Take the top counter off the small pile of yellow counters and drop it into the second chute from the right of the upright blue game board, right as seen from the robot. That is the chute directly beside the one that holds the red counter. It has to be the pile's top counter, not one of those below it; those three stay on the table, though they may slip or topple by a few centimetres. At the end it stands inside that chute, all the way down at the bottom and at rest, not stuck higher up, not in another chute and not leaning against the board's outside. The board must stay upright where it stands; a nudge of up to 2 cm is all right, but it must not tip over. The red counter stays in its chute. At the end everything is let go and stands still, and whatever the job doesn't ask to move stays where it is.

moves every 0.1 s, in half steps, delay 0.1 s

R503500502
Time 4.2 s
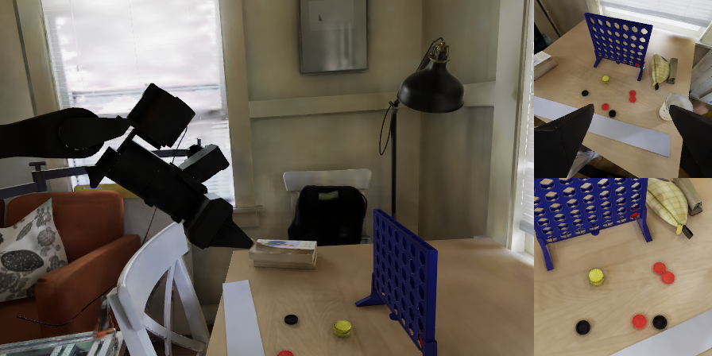C511 R483543376568567529540500408086

R513502510499498502500
R528504519498498503500
R543506530498498506500
R556512539498496506500
R566520549497494508500
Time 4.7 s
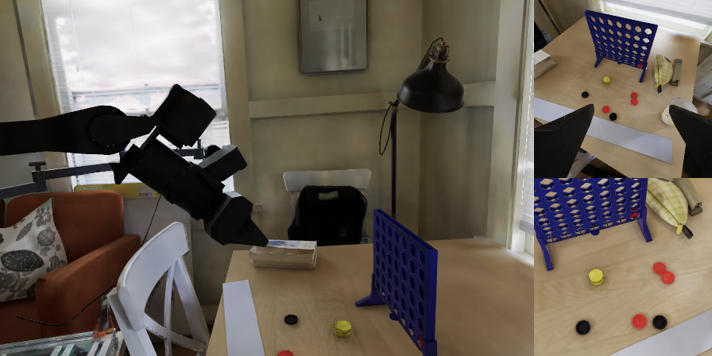C511 R489544380566570529541499409086

R574532558496494509500
R581544566496494509500
R586556569496494509500
R586568572494494511500
R582580574493492510500
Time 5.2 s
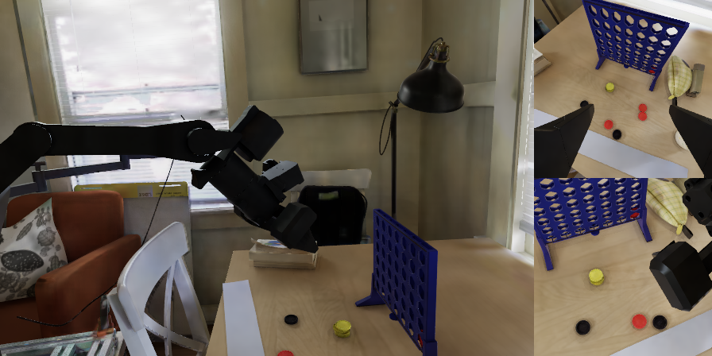C511 R511557398557577529546500411086

R576594575494492511500
R569604572494494511500
R561610568494494511500
R549612564494494508500
R540610557494494508500
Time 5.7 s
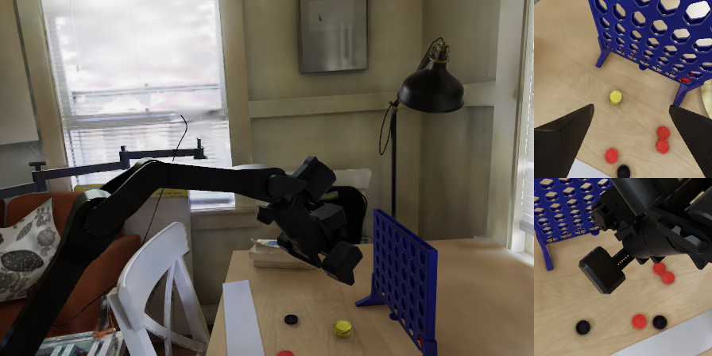C511 R525581414548583528551499414086

R531604546497494508500
R524592538497496508500
R516578529496496505500
R509556522
R504534511499498502500
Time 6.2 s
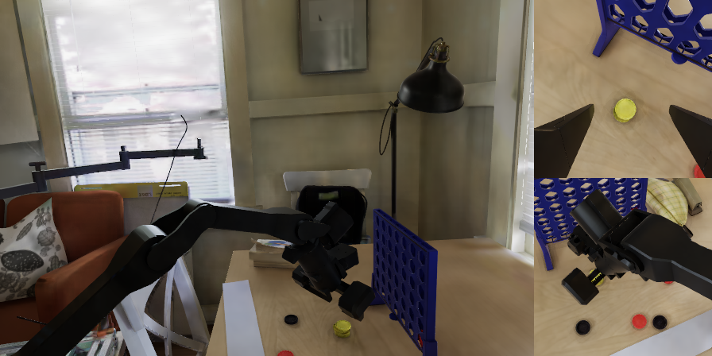C511 R531607424542587527555500416086

R504510505
hold
hold
hold
hold
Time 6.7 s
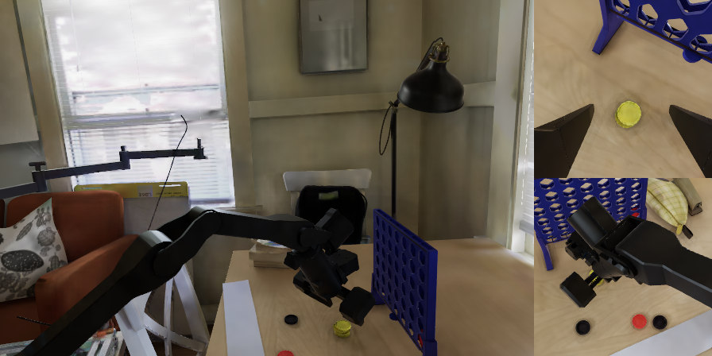C511 R531608425541587527555500417086

hold
R500504500500500500471
R500508500499500502471
R500510500499500502485
R500510500499500502507
R499510502
R499510502
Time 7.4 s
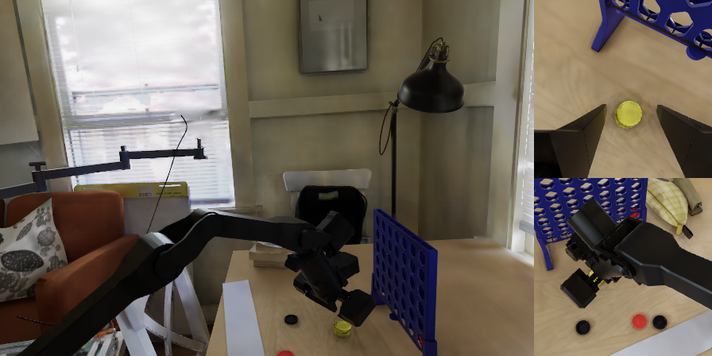C511 R531610425540588526555500417057

R497510500
R500508500
R500510500499500502489
R500508500499500502489
R500510500
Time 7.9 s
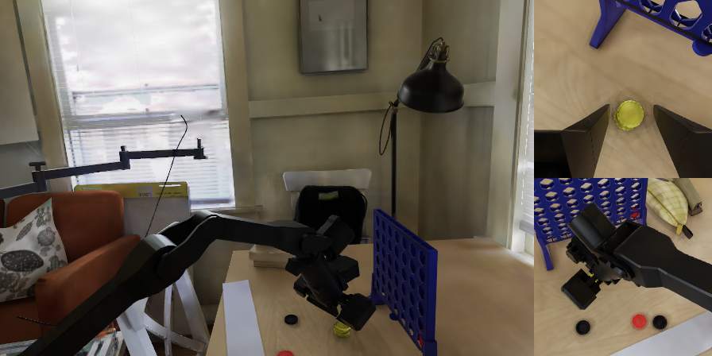C511 R531612425540588526555500417045

R500510500
R499508502
R500506500
hold
hold
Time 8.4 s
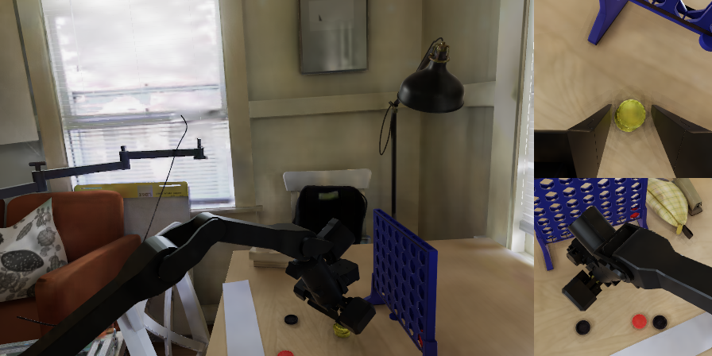C511 R531614425540588526555500417045

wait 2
R497500500500500500495
R500500500500500500495
R500500500500500500492
R499498502500500500492
R500500500500500500492
R500500500500500500492
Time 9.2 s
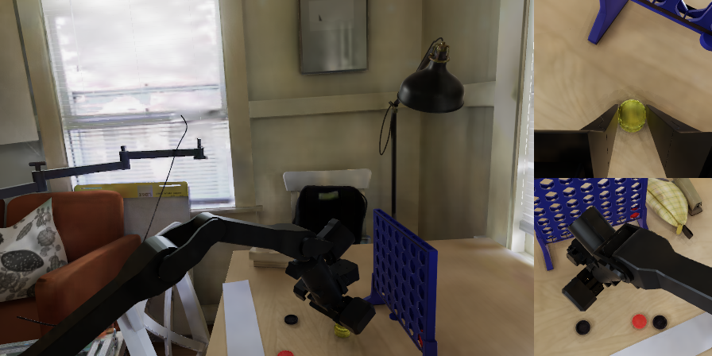C511 R531614425540588526555500417030

R500498500500500500495
R501500498500500500492
R500498500500500500492
R499500502500500500495
R500500500500500500506
